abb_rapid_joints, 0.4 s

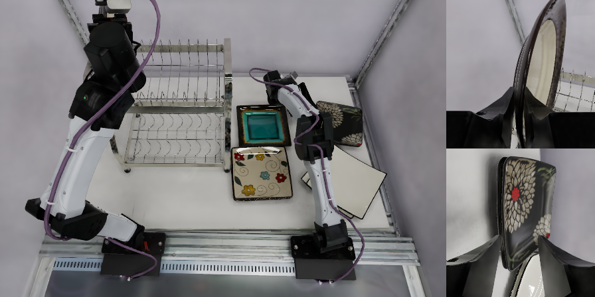R joints 15 148 130 -60 60 5, 516 -316 85, 33 -81 -49, -11 -55 83, 46. L joints -28 81 114 -29 -57 20, 347 291 554, 88 48 2, 47 -84 -29, 11. Camera -176 8 968, 50 2 -87, 2 -100 0
T_ROB_R: MoveAbsJ [15.5,148.2,129.9,-60.2,59.7,4.6], vmax, fine, tool0;
T_ROB_R: g_MoveTo 46.1;
T_ROB_L: MoveAbsJ [-28.5,81.0,114.1,-28.6,-56.9,19.8], vmax, fine, tool0;
T_ROB_L: g_MoveTo 10.9;

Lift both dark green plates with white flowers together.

T_ROB_R: MoveAbsJ [15.5,148.7,129.9,-60.1,59.2,5.0], vmax, fine, tool0;
T_ROB_R: g_MoveTo 46.0;
T_ROB_L: MoveAbsJ [-28.4,81.0,114.0,-28.5,-57.1,20.0], vmax, fine, tool0;
T_ROB_L: g_MoveTo 0.0;
